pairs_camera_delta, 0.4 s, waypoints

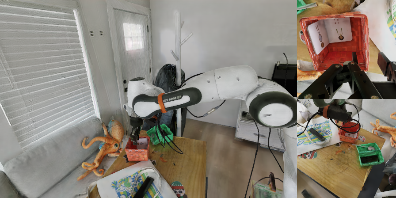R -67 225 773, -4 92 39, -17 38 -91, 39. Camera 635, -6 -93 -37

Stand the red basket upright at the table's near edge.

position x=-6 y=+0 z=-6 rotation rx=+1.6 ry=-4.4 rz=-1.6 grip=+1
